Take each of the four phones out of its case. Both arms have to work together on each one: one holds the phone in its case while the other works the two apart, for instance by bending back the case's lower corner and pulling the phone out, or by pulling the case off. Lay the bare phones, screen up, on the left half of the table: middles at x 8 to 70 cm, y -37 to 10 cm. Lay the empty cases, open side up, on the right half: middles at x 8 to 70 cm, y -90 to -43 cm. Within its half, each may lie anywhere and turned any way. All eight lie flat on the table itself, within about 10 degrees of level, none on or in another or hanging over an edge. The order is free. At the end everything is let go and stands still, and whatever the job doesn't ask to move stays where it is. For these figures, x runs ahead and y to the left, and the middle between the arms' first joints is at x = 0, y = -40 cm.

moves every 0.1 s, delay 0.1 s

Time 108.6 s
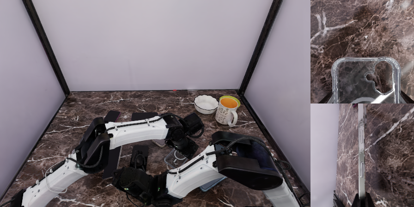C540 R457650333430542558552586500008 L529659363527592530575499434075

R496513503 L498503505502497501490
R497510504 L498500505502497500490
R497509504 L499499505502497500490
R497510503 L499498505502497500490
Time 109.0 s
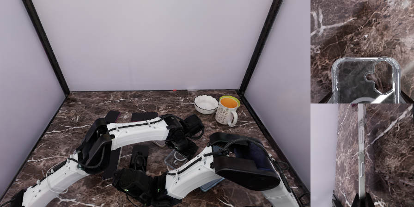C540 R456651333430542558551586500008 L530661363527592529575500434075

R497511503 L498498504502497500490
R498510503 L498499504502497500490
R498506503 L498500503
R499500503 L498500501
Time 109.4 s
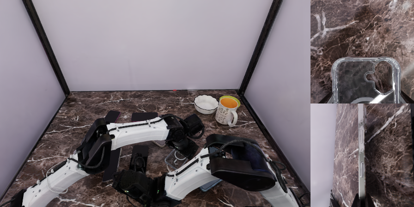C540 R456654333429542557552586501008 L530660364527591531576500435075

L498500500
L498501499
L498501499
L498501499
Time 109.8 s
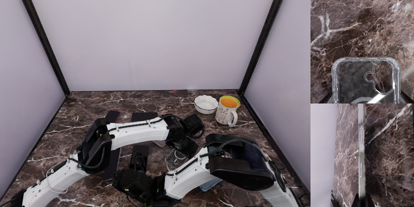C540 R456654334429542557551586501008 L530660365526591532577501436075

hold
hold
L500497499
L501497500
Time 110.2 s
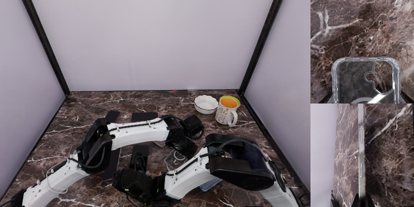C540 R456654334429542557551586501008 L529661365525591532577501436075

L501496500
L501496500
R500501500497501499514 L501496500500501500519
R501502501494503498500 L501496500500501500519
R501503502489504497500 L499489499500501500517
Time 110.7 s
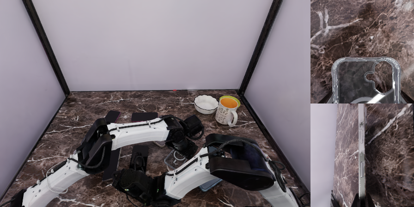C540 R455653334429542557551586501014 L529661365525591532577501436084

R504509501485506495493 L497482497
R508513501483506493500 L493468494
R510513501483506492504 L489454491
R511513501485505493507 L489451491
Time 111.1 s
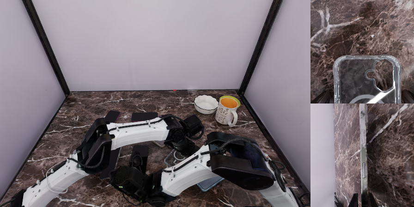C540 R453653334432547556551585491015 L528660364525592532577501436092

R511510500488504493511 L487447489
R511508499490503494506 L485452486
R509505498492502495505 L483461485499501503500
R512502496493502497500 L483459483499501503500
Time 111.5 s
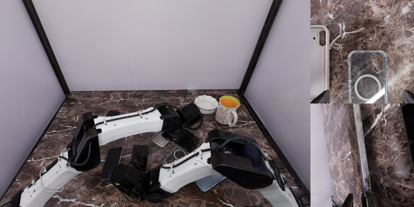C540 R454655335435554554554582482026 L526645363527591533577500436092

R516500493495502497500 L484452483
R517498493496502498500 L487453484
R523495488496501498500 L488452485
R528490487497502498500 L488456486
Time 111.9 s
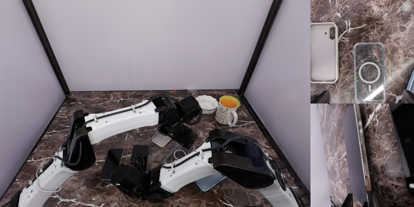C540 R456656334436556553555581480027 L522635360526591532576501435092

R523478488497502499500 L490469488
R517472489497501499500 L492481490
R512473491498501498500 L493493491
R514482492498501495500 L494496492
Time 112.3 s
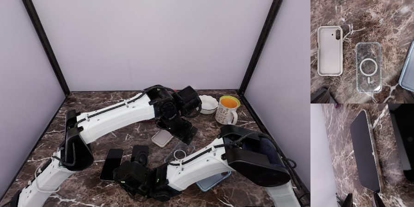C540 R459649333435554553552583479027 L521626359527591532576500435092

R514493492497501494500 L496495493
R512494492497501494495 L498494493
R511493492498501494495 L498494494
R510489493498501495500 L499494496
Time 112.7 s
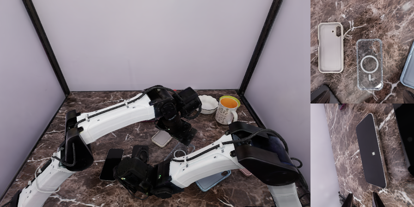C540 R460645333436556552553582479023 L519627357525592531576502435092

R509487493498501496500 L500493499
R510487493498501496500 L500494501
R510489493498501496500 L500496501
R510491493498501496500 L500498501
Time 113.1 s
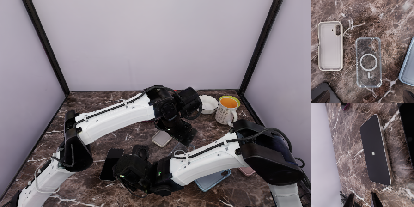C540 R460641333435556552553582479023 L519625357525591532576501435092

R510494493498501496500
R510497493498501496500 L500502501
R510498493498501496500 L501504501
R510498493498501496500 L501504501
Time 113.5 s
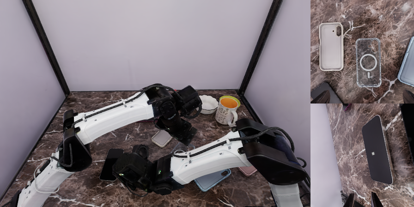C540 R460640333436556552554582479023 L519624357526591532576501435092

R509498494498501497500 L501504501
R507500496499501498500 L501504501
R506504498 L501504501
R504508500 L501503501
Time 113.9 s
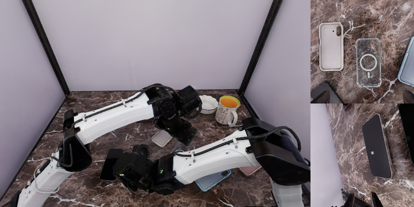C540 R461638331436557552554581477023 L519624357526591532576501435092

R504508500 L501503501
R503507500 L501503501
R502506500 L500503501
R502506500 L501503501
